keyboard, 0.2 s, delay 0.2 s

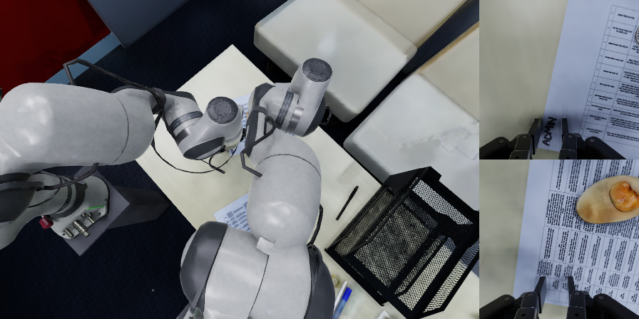R 179 824 305, -1 100 2, -50 -2 87, 28. L -32 838 209, 2 100 2, 85 -3 52, 29. Camera 852, 0 98 19, 100 0 0

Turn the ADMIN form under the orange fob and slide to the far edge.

R> x1 L> x1
